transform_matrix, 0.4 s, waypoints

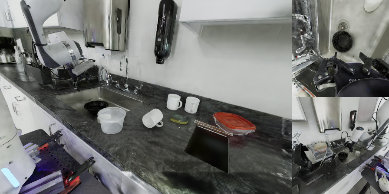R 306 -451 66, 6 -39 -92, -14 91 -40, 86. Camera -461 -2 336, 48 -80 -35, -84 -54 10
matrix: -0.989 -0.136 0.057 0.306 -0.147 0.908 -0.392 -0.451 0.002 -0.397 -0.918 0.066; gripper: 0.086

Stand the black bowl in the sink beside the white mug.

matrix: -0.987 -0.148 0.060 0.299 -0.159 0.902 -0.401 -0.450 0.005 -0.405 -0.914 0.073; gripper: 0.085
